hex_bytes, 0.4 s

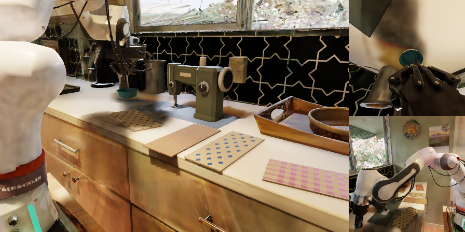R -249 187 1248, -1 96 29, -100 1 -8, 5. Camera 293, 0 29 96, 100 0 0

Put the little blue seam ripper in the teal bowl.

6B984786A80A7C48B6FFF
